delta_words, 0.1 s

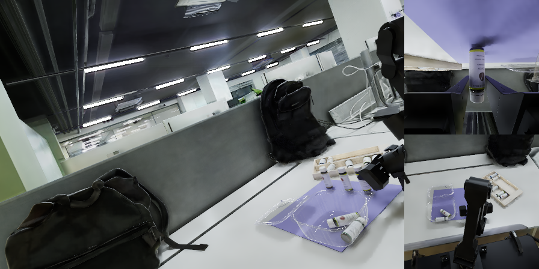R 396 340 665, -44 43 79, -88 -2 -47, 21. Camera 398, -2 6 100, 93 38 0

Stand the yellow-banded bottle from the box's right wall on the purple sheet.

R down 4 tipaway 0 close 4
